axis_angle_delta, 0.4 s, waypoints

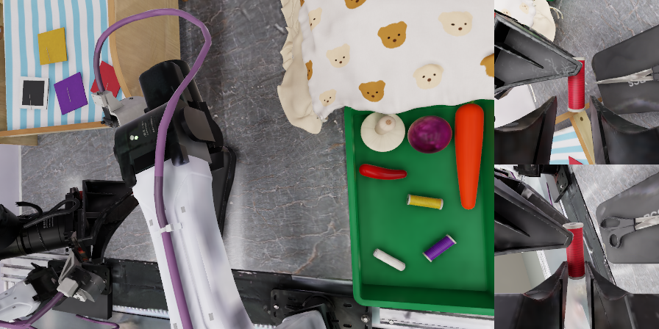R 243 -57 227, -32 80 -52, 52 -31 -80, 19. L 244 -19 236, 15 -80 -58, -64 37 -67, 35. Camera 301 -349 675, -1 29 -96, 1 -96 -29

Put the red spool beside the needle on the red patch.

right position: 0.0 0.0 0.0; rotation: -0.34 0.71 -0.62 0.1; gripper: 0.6
left position: 0.1 -0.1 -0.5; rotation: 0.35 0.31 0.88 1.7; gripper: 3.6
